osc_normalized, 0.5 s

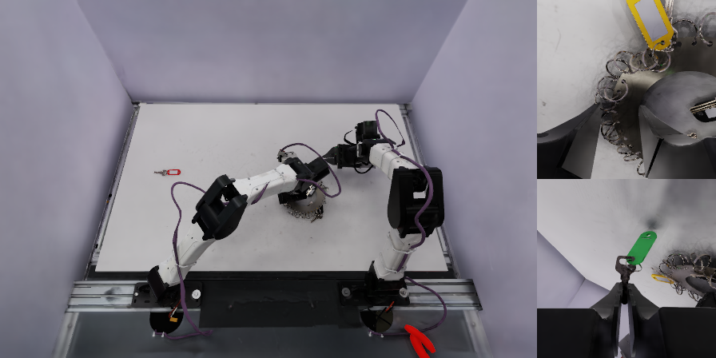R 435 -201 85, 43 35 -84, -90 4 -44, 9. L 317 -62 19, 42 17 -89, 26 -96 -6, 41. Camera -163 4 964, 51 0 -86, -1 -100 0

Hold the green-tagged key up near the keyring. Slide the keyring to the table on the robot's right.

[0.003, 0.020, -0.018, -0.111, 0.006, 0.013, 0.95, 0.022, -0.022, -0.004, 0.001, -0.018, 0.172, 1.00]
